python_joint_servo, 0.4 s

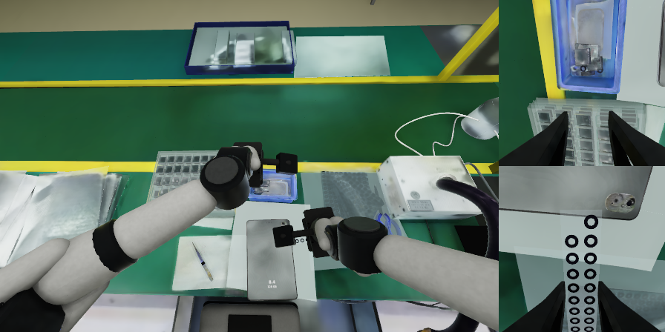R joints 40 154 56 -131 60 30 -33, 402 -174 80, 7 0 -100, 99 14 7, 27. L joints -55 16 -57 -89 -21 52 -68, 542 -18 157, 21 -14 -97, -98 5 -21, 33. Camera 298 -26 652, 47 3 -88, 1 -100 -3
right.servo_j([0.706, 2.690, 0.981, -2.293, 1.052, 0.531, -0.576])
right.gripper.move(0.027)
left.servo_j([-0.957, 0.284, -0.999, -1.559, -0.371, 0.905, -1.193])
left.gripper.move(0.033)

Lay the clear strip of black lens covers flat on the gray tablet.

right.servo_j([0.713, 2.716, 1.026, -2.352, 0.890, 0.398, -0.655])
right.gripper.move(0.025)
